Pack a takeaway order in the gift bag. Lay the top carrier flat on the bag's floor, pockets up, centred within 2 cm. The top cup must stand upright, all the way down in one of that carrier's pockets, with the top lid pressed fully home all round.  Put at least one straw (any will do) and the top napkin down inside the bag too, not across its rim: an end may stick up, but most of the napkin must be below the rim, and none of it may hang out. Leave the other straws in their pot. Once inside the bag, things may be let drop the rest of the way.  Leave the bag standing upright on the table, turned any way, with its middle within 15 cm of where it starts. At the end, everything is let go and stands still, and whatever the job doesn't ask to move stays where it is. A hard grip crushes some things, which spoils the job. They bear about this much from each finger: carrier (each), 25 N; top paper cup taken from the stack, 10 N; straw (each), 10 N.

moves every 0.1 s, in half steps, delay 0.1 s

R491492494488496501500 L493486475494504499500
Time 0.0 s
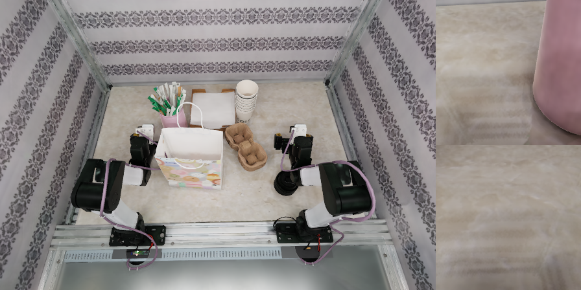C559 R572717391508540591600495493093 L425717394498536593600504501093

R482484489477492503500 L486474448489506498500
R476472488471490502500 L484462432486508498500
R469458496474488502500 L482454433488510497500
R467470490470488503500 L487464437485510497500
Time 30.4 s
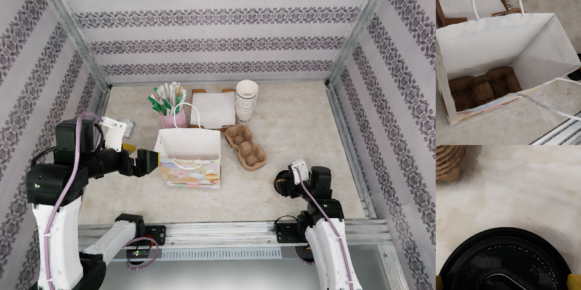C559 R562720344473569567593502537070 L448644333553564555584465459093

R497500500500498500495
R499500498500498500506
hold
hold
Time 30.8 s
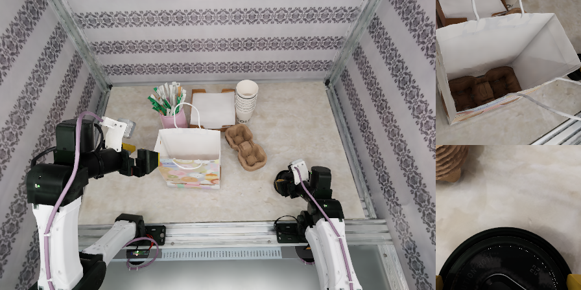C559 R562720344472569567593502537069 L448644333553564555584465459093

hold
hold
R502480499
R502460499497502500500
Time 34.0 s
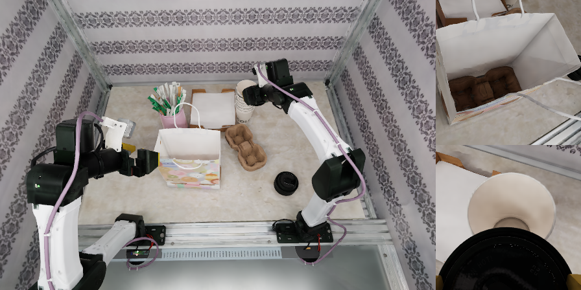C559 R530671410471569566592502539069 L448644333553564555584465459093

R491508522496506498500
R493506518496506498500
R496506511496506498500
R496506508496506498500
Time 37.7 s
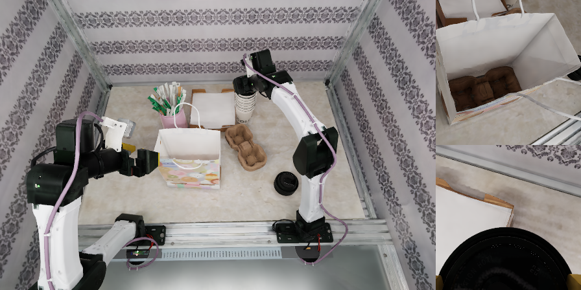C559 R523678428474570567593501536069 L448644333553564555584465459093

R507498492
R505498494
R504498495
R502500496
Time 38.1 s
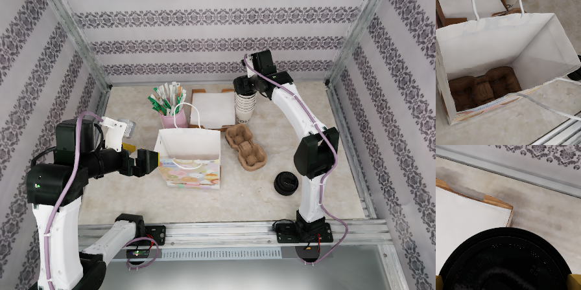C559 R523678428474569567593501536069 L448644333553564555584465459093

R502498496
R502500496
R502500496
R502500496
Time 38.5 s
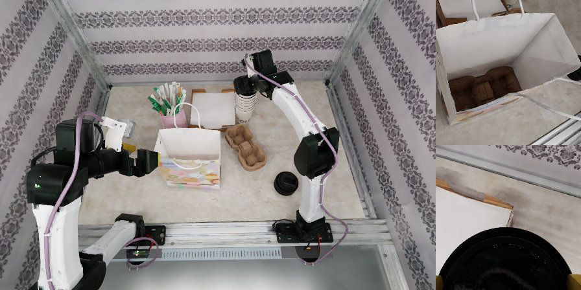C559 R524678428473570567593501536069 L448644333553564555584465459093

hold
hold
hold
hold
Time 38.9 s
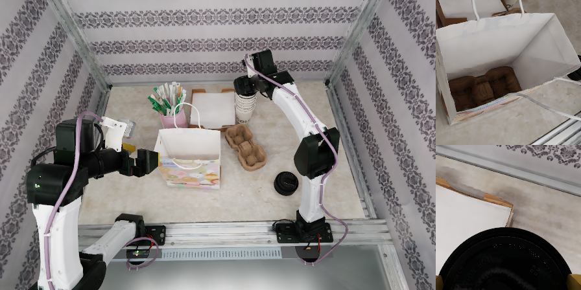C559 R524678427474570566593501536069 L448644333553564555584465459093

R502514496496500498500
R501526492490500497500
R501526492490500497500
R503534490489500496500
R504542489486500495500
R505548486485500494500
R504542489486500495500
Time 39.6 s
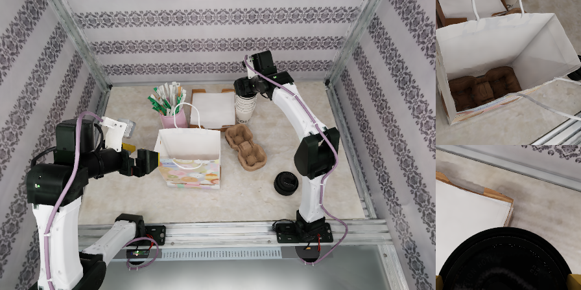C559 R524679427474571565593501536069 L448644333553564555584465459093

R505546486485500494500
R505552486482500493500
R505558484481500492500
R507562482478500491500
R507566482478500491500
R507564482478500491500
R507564482480500493500
R507564482480500493500
R507564482480500493500
R505564484478500491500
R505564484478500491500
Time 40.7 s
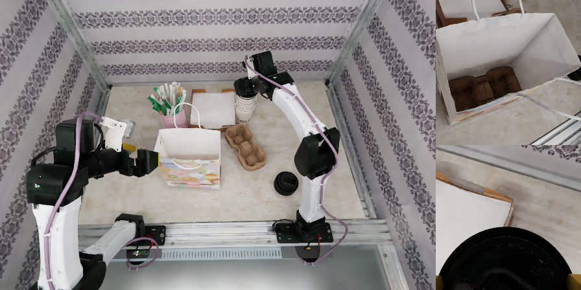C559 R524679427474571565593501536069 L447644333553564555584465459093

R505562484478500491500
R505562484478500491500
R503544490486500495500
R500528497492500496500
R498514504499502498500
R496498511506502501500
R496500511
R496500511
R496502508
R496500508
R496502508
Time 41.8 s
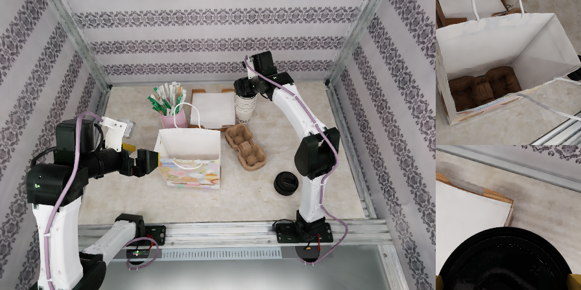C559 R524680427474571565593501536069 L447644333553564555584465459093

R496502508
R496500508
R496502508
R496492508
R496484508
R496468508
R496450508
R496432508510502503500
R494410515516502505500
R494386515524502509500
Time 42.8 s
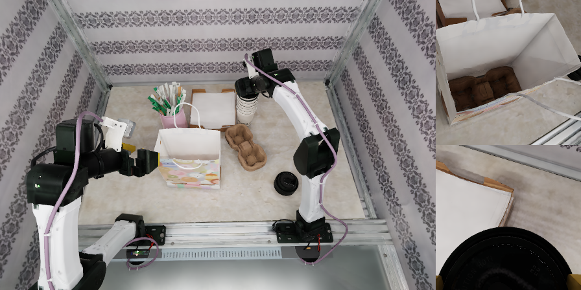C559 R525678424475575561593501536069 L447644333553564555584465459093

R492366516531502511500
R494362512538502514500
R498358507541502514500
R500348500546502518500
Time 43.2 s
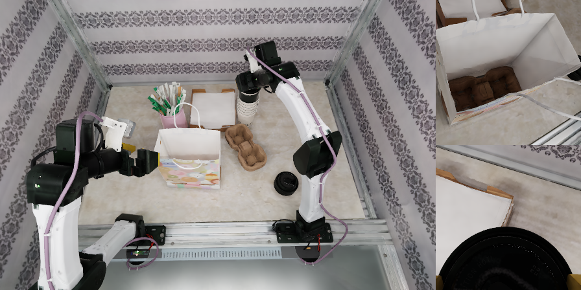C559 R525670423475574563593501536069 L447644333553564555584465459093

R498350501546502518500
R500336497552502518500
R498358507548502516500
R494380515542502516500
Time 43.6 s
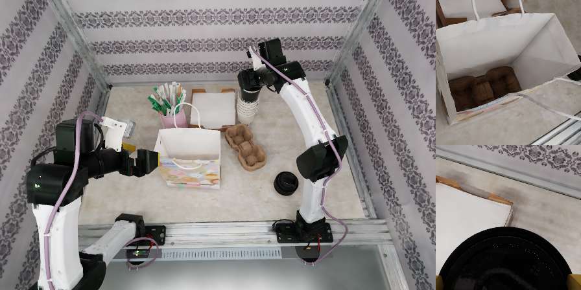C559 R527662420473570567593501536069 L447644333553564555584465459093

R491394522539502515500
R491398522538502514500
R491400522538502514500
R491398522538502514500
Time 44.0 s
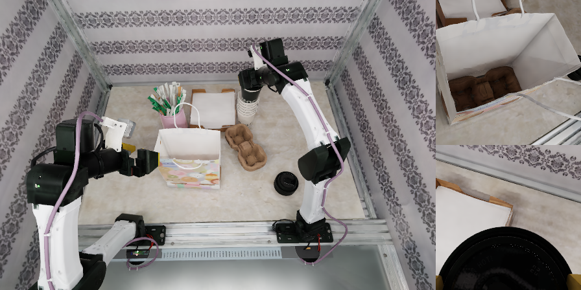C559 R527661420473568568593501536069 L447644333553564555584465459093

R493402520535502513500
R492414519531502511500
R492432519526500511500
R493450518519502508500
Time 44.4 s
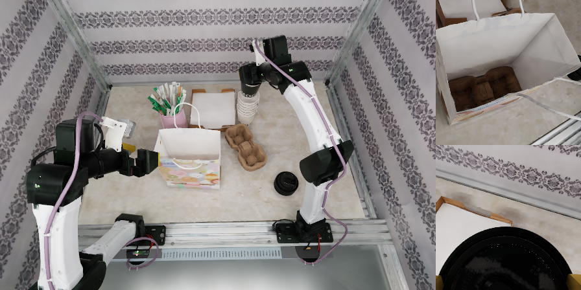C559 R526653420471561573593501536069 L447644333553564555584465459093

R497468515514502505500
R497482510508500504500
R500494507
hold
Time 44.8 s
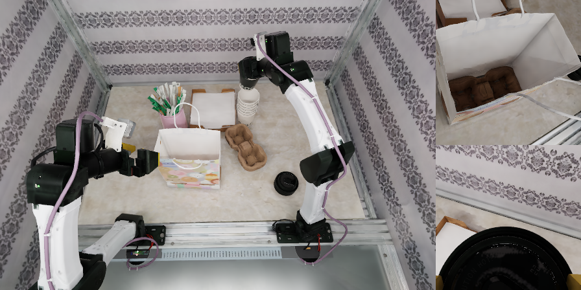C559 R526648422469555578593501536069 L447644333553564555584465459093

R499504498
R499506498
R500506500
R500506500
R499506498
R499506498
R500506500
R500506500
R499506498
R499506498
R500506500
R498492471493502498500
R496480445489504496500
R498468421485506494500
R482436398491498494500
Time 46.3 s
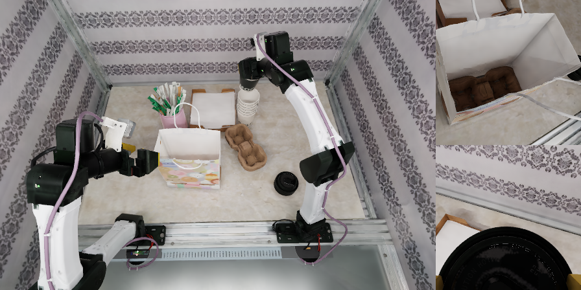C559 R525648420470557577593502536069 L447644333553564555584465459093

R476418383495494496500
R476428385499488498500
R480452395496484498500
R481476406495480496500
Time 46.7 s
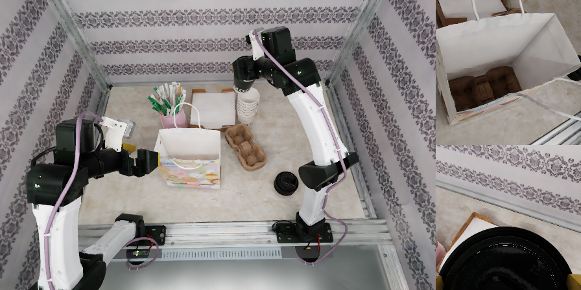C559 R519634407465554576591502540069 L447644333553564555584465459093

R484496437492484496500
R476504435492478496500
R470510425491472494500
R464508409492466496500
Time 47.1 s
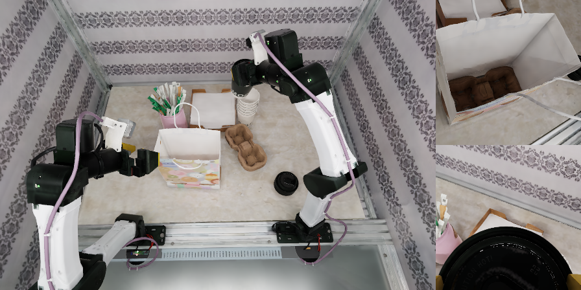C559 R518628396459553575589503546069 L447644333553564555584465459093

R472506423494470495500
R473506422494470495500
R471512422492468493500
R465518408491464492500
